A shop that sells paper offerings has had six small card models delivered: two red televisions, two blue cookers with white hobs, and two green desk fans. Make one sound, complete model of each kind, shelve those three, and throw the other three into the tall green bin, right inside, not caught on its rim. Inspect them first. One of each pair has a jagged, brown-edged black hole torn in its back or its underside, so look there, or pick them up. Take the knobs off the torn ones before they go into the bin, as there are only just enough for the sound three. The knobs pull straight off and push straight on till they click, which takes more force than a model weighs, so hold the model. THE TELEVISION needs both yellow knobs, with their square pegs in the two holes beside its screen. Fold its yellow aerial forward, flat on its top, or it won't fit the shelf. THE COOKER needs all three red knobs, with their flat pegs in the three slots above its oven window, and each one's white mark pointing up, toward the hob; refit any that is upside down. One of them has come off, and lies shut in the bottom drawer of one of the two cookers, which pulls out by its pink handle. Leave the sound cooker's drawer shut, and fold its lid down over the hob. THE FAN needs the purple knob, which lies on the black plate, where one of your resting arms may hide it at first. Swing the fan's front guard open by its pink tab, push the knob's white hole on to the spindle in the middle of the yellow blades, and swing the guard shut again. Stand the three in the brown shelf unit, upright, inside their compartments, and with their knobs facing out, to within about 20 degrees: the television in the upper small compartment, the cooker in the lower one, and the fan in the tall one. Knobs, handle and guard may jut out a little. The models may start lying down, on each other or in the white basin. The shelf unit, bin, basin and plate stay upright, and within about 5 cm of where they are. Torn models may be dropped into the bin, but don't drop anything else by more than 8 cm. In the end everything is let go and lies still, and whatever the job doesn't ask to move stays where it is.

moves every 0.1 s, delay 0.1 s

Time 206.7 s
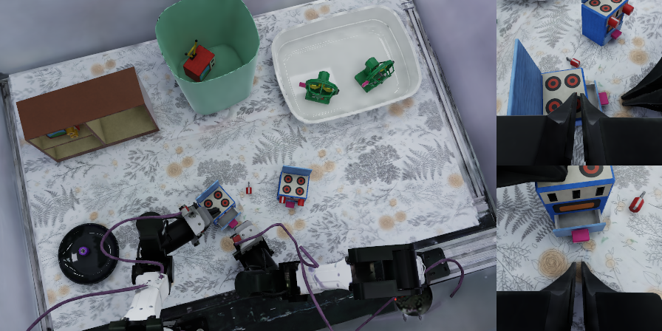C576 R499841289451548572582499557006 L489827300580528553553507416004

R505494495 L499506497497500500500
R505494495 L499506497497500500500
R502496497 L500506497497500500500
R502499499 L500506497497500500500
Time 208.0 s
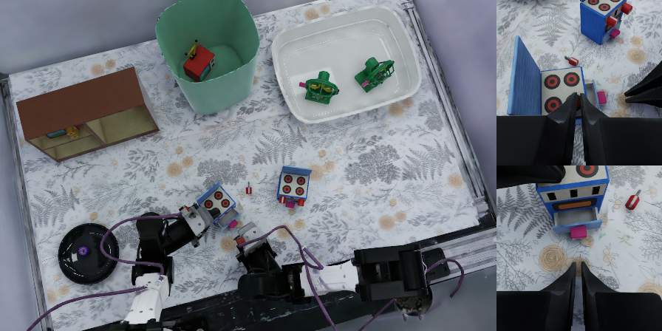C576 R501839288451548573583500556006 L488827298580530552554504416004

L493475506503496500500
L486471511504492500500
L481468514506489501500
L476465517507487501500
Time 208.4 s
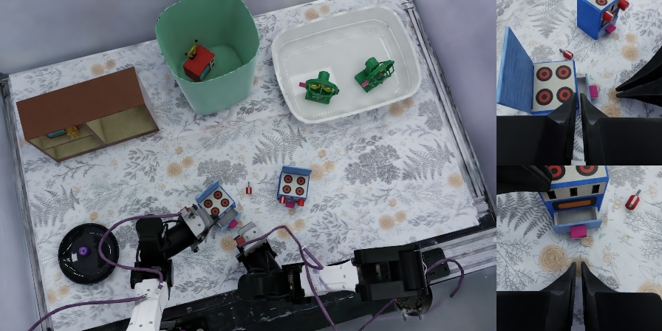C576 R501839288451548573583500556006 L487827296578533553557499418004

L482471518508490500500
L489476519509494500500
L495486520510498500500
L498494521511499500500
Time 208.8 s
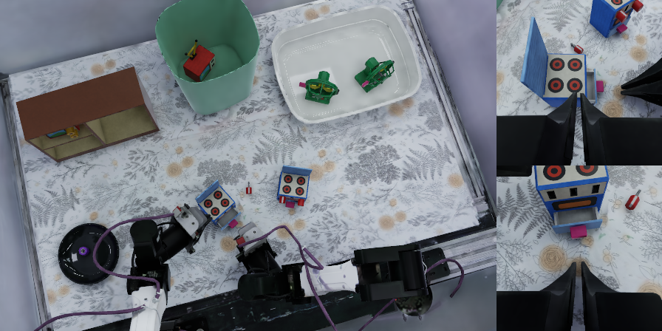C576 R501839288451548573583500556006 L483826296572536559564498423004

L500497522512500500500
L502497521513500500500
R493500511501492501500 L502491521514501500500
R487500523501484501500 L502485522516501500500
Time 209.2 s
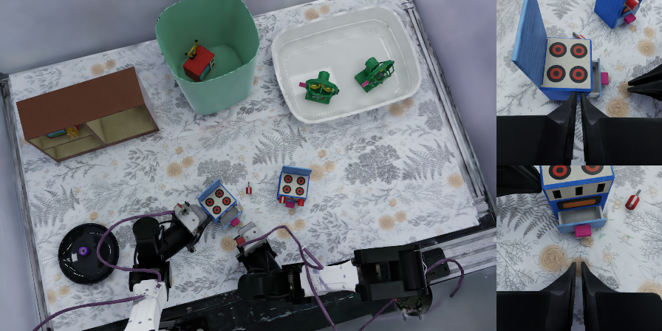C576 R501839288450548572582499557006 L483833297571538559566494425004

R483500525501484501500 L501481522517501500500
R481498526500488502500 L501479520516501500500
R475494516500491503500 L501477519515502500500
R475497511500492502500 L501476518515502500500
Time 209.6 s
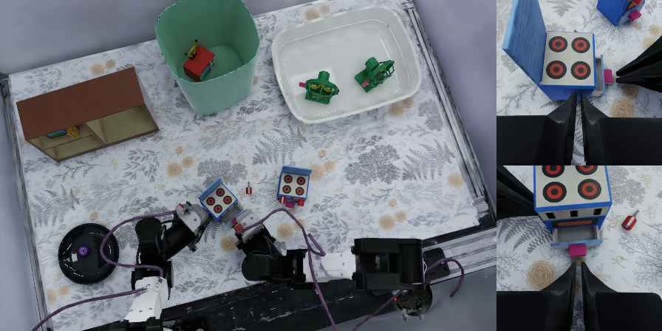C576 R499839295445548569577498563006 L483835298571538560566495425004

R477498511500494502500 L501476518514502500500
R479497512500496503500 L501476517514502500500
R481495511499497503500 L501477516513502500500
R481495510499497503500 L501477516513502500500
